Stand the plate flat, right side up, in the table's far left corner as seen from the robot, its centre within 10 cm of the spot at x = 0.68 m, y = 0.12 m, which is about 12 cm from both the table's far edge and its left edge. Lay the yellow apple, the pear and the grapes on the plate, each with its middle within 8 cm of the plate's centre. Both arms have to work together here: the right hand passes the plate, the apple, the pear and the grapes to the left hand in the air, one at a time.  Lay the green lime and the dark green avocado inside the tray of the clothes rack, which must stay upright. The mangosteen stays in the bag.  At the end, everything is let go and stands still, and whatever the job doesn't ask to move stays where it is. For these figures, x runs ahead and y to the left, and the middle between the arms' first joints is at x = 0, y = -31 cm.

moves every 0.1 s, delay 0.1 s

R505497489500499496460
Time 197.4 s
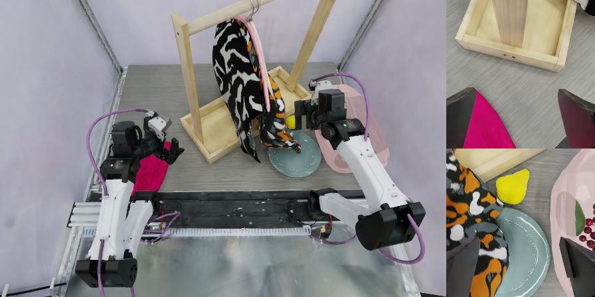C562 R578678377503562578599487506086 L457679353559544568575500434087

R511494477500498493460
R515492464500496488460
R518491456501495485482
R519494454500495482487
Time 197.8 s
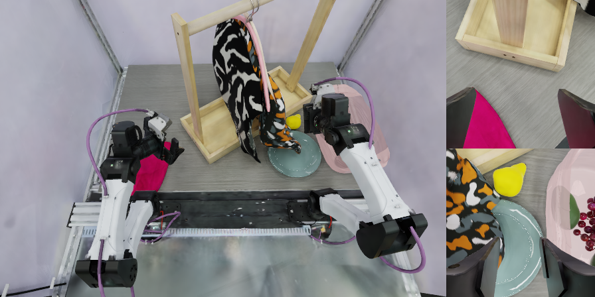C562 R581675369504560580598482509034 L457679353559544568575500434087

R515502452498493480500
R512508451496491478500
R511511457495492479500
R509515459495492478500
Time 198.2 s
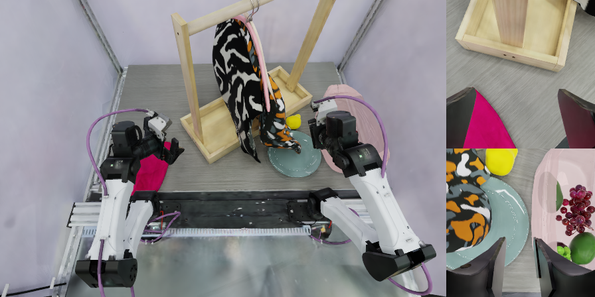C562 R582674355504558582592467519030 L457679353559544568575500434087

R508520462495491477500
R506525465496490476500
R509526469498492477500
R510527477500495477500
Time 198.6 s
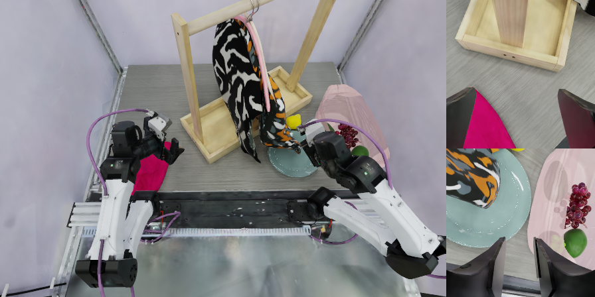C562 R578681344499562579578451540030 L457679353559544568575500434087

R508529482502496477500
R503530488503498476500
R498531492504500474500
R501519497506504481500
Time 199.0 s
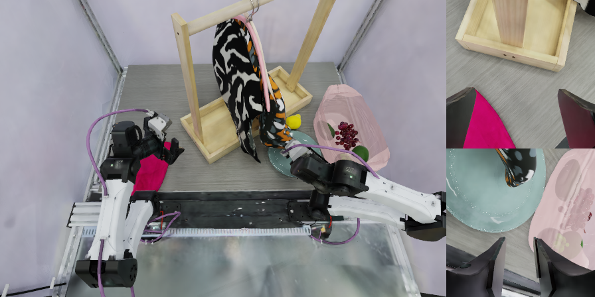C562 R575693338502565576557437552030 L457679353559544568575500434087

R496518498508504483500
R491517498510503485500
R492512500509502489500
R489515499509502487500
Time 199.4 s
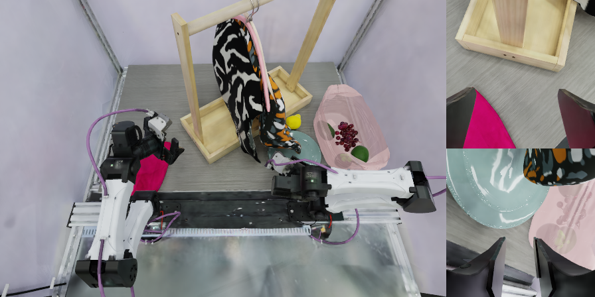C562 R572702335516563576540425553030 L457679353559544568575500434087

R485517499510502490500
R480521498510500488500
R481523498510500487500
R483517500509500492500
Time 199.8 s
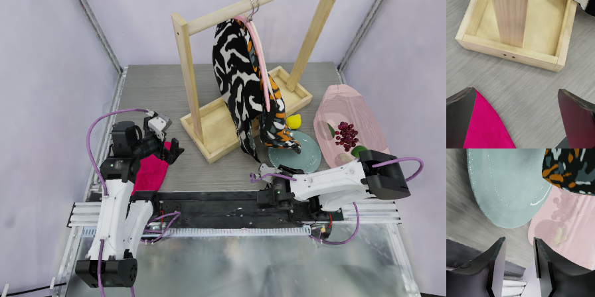C562 R568710333529556578525417550030 L457679353559544568575500434087

R484512502509499498500
R484508503508499500500
R485506504507498500500
R485504504507497500500
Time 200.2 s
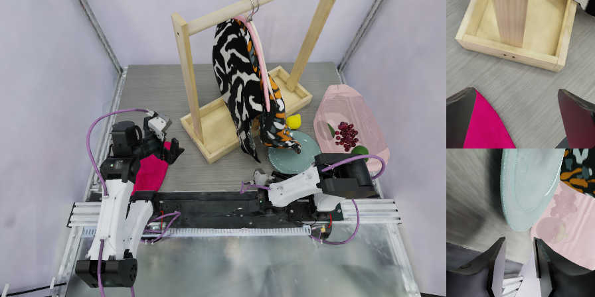C562 R567716332534551579521414547030 L457679353559544568575500434087

R486502504506497500500
R486501504506497499500
R487501505506497499500
R488501505506497498500
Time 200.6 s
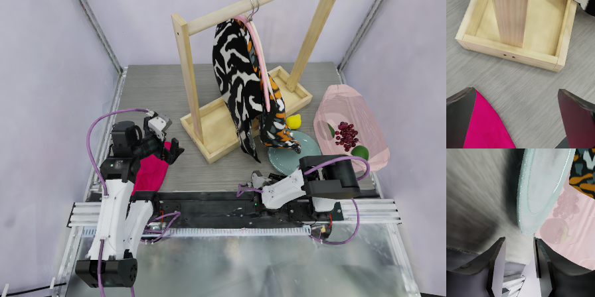C562 R565719332535550579519413546030 L457679353559544568575500434087

R489499505506497499500
R489495505506496500500
R490493505506496501500
R491491505505496501500
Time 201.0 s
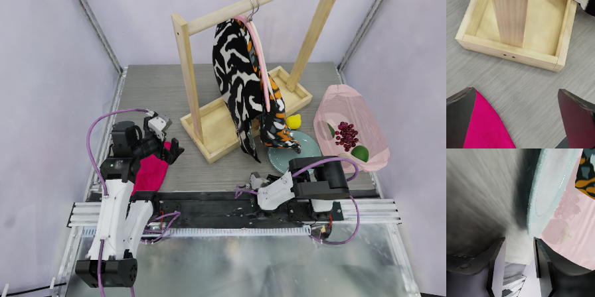C562 R565721332536549579517413546030 L457679353559544568575500434087

R491491505505497501500
R492491505505497500500
R493491504505497500500
R498492503504498498500
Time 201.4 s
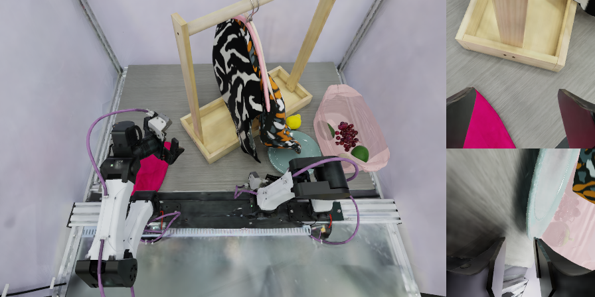C562 R562721333533548581519412544030 L457679353559544568575500434087

R502494502502499497500
R503496501501500497500
R502498500
hold
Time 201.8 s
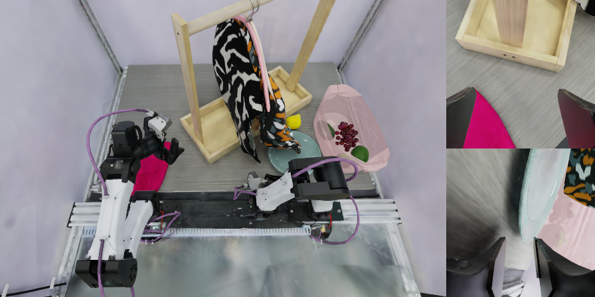C562 R562719333533545583517411542030 L457679353559544568575500434087

hold
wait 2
R504505504
R507509508
R509510513
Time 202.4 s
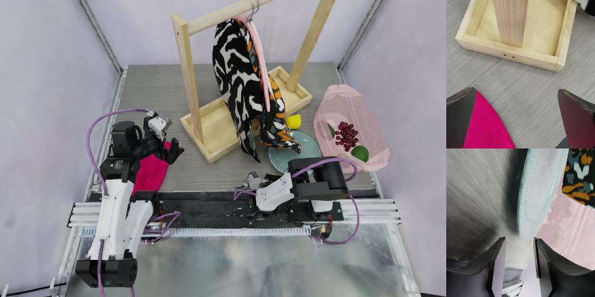C562 R563719334533545583517411542030 L457679353559544568575500434087

R511509515
R508507515
R503505512499497502500
R501503511499497503500
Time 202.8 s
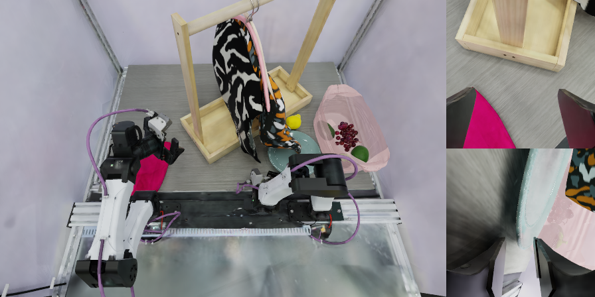C562 R566721337536545582516411542030 L457679353559544568575500434087

R501503510499497502500
R503502511
R504502511
R503502510
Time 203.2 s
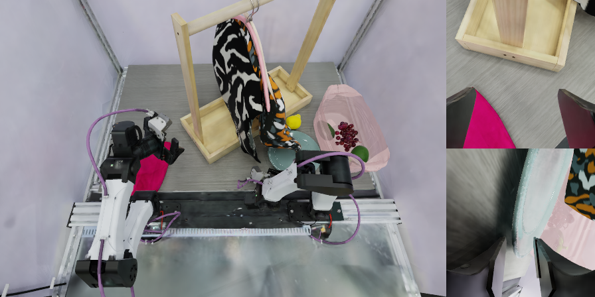C562 R567721340535546582516411543030 L457679353559544568575500434087

R501502507
R500502505
R500502503
R501501503
